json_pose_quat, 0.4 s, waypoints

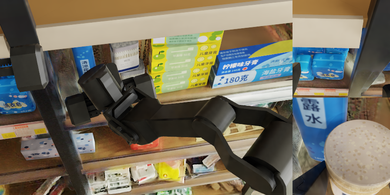R 446 63 47, 80 15 -59, 19 -98 2, 43. L 354 230 286, 78 0 -63, 1 -100 1, 85. Camera -33 45 731, 54 -8 -84, -15 -99 0
{"right": {"position": [0.446, 0.063, 0.047], "rotation": [0.037, -0.886, -0.091, -0.453], "gripper": 0.043}, "left": {"position": [0.354, 0.230, 0.286], "rotation": [0.001, 0.903, 0.007, 0.429], "gripper": 0.085}}

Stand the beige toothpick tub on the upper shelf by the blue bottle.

{"right": {"position": [0.445, 0.063, 0.040], "rotation": [0.036, -0.886, -0.089, -0.454], "gripper": 0.036}, "left": {"rotation": [0.001, 0.903, 0.007, 0.430]}}
